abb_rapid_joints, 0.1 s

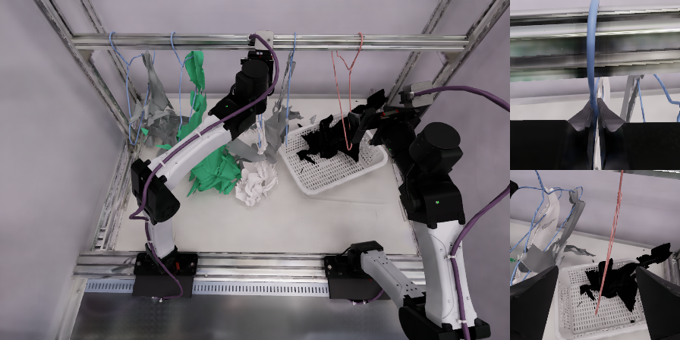R joints 10 47 75 -29 -4 0, 266 -251 458, 97 24 -1, 24 -97 -1, 88. L joints -45 107 111 -4 -40 0, 468 7 425, 100 -7 -1, -7 -100 -1, 4. Camera -178 4 957, 50 2 -87, 2 -100 -1
T_ROB_R: MoveAbsJ [9.5,47.1,75.3,-28.9,-4.4,-0.1], vmax, fine, tool0;
T_ROB_R: g_MoveTo 88.1;
T_ROB_L: MoveAbsJ [-44.6,107.4,111.4,-4.3,-40.3,0.0], vmax, fine, tool0;
T_ROB_L: g_MoveTo 4.2;

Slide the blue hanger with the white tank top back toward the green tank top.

T_ROB_R: g_MoveTo 88.4;
T_ROB_L: MoveAbsJ [-44.6,107.4,111.4,-4.3,-40.3,-0.1], vmax, fine, tool0;
T_ROB_L: g_MoveTo 0.0;
